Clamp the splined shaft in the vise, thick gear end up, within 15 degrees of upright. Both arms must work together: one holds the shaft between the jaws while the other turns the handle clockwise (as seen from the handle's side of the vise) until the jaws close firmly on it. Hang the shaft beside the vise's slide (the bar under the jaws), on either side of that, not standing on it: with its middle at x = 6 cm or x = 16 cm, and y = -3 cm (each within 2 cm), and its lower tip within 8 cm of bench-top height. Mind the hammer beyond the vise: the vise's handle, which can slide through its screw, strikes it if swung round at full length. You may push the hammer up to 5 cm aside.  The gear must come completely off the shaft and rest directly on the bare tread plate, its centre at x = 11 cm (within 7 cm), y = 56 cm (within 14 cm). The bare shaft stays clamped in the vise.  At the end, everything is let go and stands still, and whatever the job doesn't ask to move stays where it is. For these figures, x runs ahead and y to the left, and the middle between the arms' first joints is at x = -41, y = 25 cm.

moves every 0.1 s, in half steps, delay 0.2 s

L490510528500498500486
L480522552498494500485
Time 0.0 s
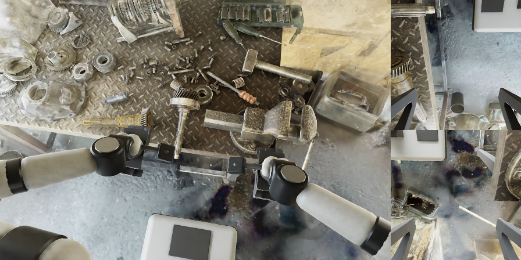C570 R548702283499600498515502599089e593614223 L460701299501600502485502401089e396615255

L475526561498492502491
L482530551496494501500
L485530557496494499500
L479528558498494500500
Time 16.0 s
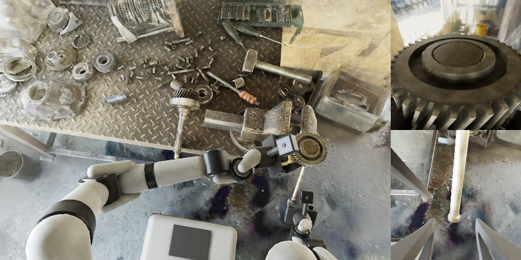C570 R596783277508574566599498489044e583668214 L575685298597520514515497401052e444669270

R493508509 L549366478509508466490
R491506507 L545364477509508466490
R488504502 L537362478509508466490
R493508505 L547364479509508466490
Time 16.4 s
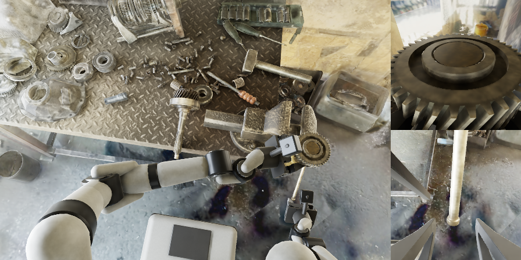C570 R596783277509574567599499488044e582669214 L577685297597519514515497401052e446669270

R493508505 L545364479509506466490e535504501
R491504505 L541362479509508466490e531504501
R489502506 L535360480507508467490
R490502504 L531358489509506468490
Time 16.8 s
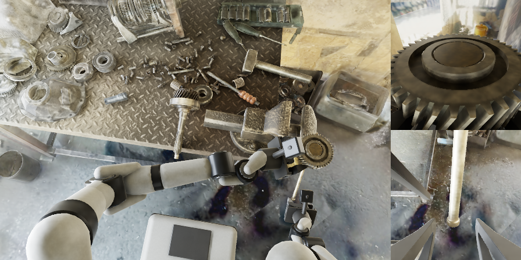C570 R597784278509574566599499488044e582670214 L578686296597519514515497401052e447670270

R492502503 L531356491511506466490
R490502504 L532356487509506466490
R492502503 L532356487509506466490
R496500503 L532356487509506466490
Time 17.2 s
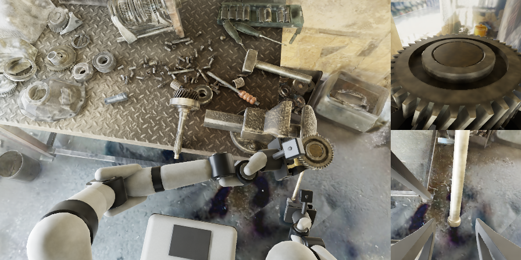C570 R596784278508574566599499489044e582670214 L578686297597519514515497401052e447671269

L532354487509508468490
L532354487509508466490
Re498498510 L532354487509506468490
Re498498510 L532354487511506466490
L532354485511506466490
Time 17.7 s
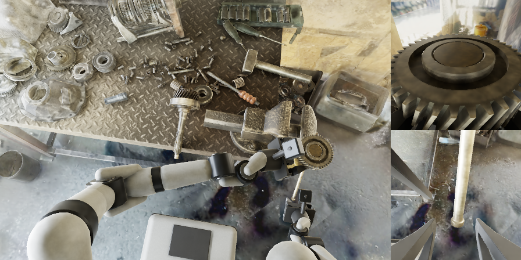C570 R595785277508575566599499490044e582670214 L578686297597519514515497401052e447671269

R500500500500500500500 L500500500500500500490
R500500500
L494482501
L498428500505502483490
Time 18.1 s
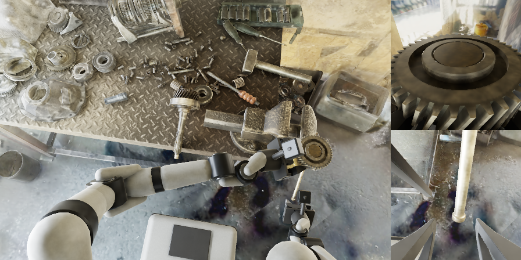C570 R595785277507575565600499490044e581670215 L576695297595526515516496401052e446671268

L518368501509506468490
L532338497512508462490
L532336499512508462490
L523354503511506466490
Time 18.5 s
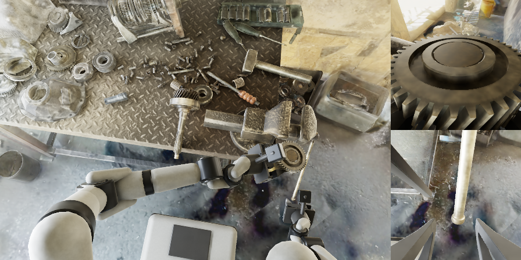C570 R595785277507575566600499490044e581670215 L568705298593534516518496402052e441672267

L513374506510504470490
L509382507508504472490
L511378504510506470490
L515368504511506468490
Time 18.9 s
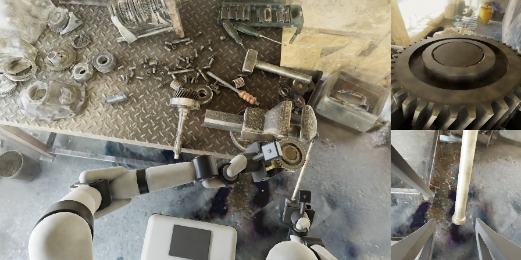C570 R595785277507575565600499490044e581669215 L564703298593533516519495402052e437671267

L519362503511508468490
L519360505511508468490
L527364504511506468490e500488512
L535368503511506468490
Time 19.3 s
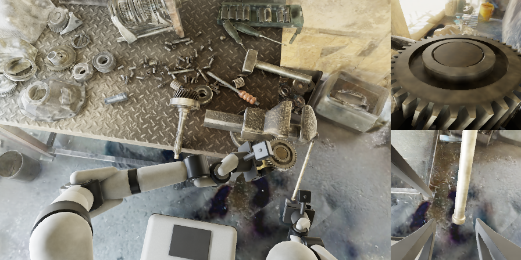C570 R595785277507575565600499490044e581669215 L559703299593533515518495402052e433670267

L540370500509506468490
L542370498509506468490
L542370500511506468490
L570338497512506462490e537482529
L633266483514510449490e590452559
L626272480515510451490e585456554
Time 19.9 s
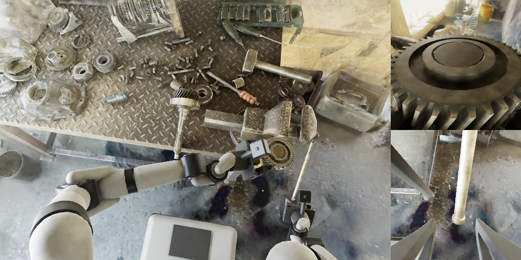C570 R595785277507575565600499490044e581669215 L559702300593532516519495402052e434668268

L597288475517514453490e558472534
L614268454514514449490e579450540
L614294454510510458490e592436544
L589320460510510462490e572452531
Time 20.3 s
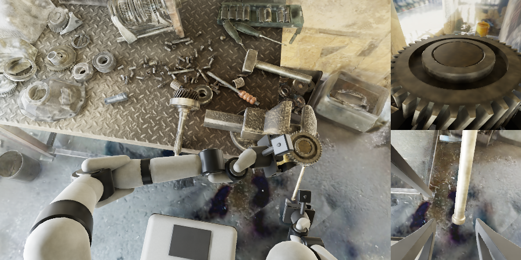C570 R595785277507575565600499490044e581669215 L574684298597520515516496401052e444663274

L557332465510512462490
L534364474507508469490
L524386484506506473490
L524388484504506473490
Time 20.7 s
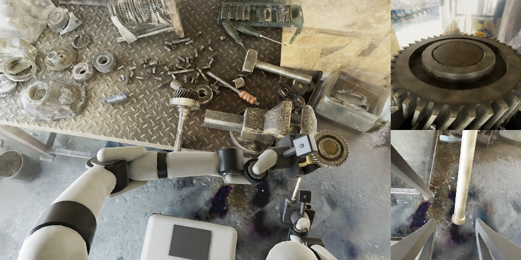C570 R595785277507575565600499490044e581669215 L583675295598514514514498401052e451658278

L526386482504506473490
L527384480504508473490
L527384480506508473490
L528384482506506473490
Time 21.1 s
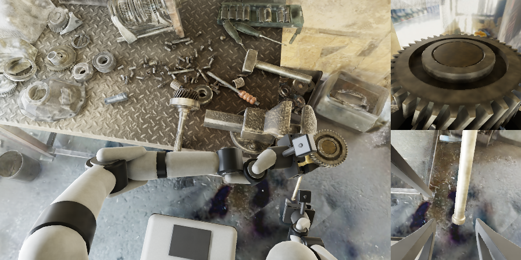C570 R595785277507575565600499490044e581669215 L582676296598515514514497401052e450658278

L528384482506506473490
L528384482506508473490
L528384482506508473490
L528384482506506473490
L528384482506506473490
L500500500500500500490
hold
L504480497
L519426495503502481490
L543368489507506469490
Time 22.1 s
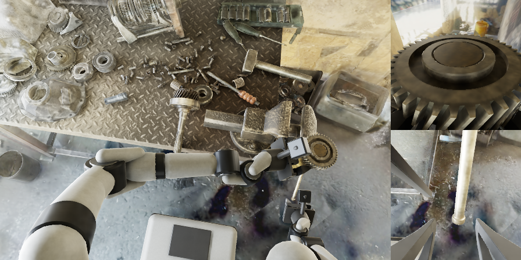C570 R595785277507575565600499490044e581669215 L576693297594529515517496402052e449659277

L556346481509508464490
L554350482507508465490
L550360482507508467490
L545366487507508467490
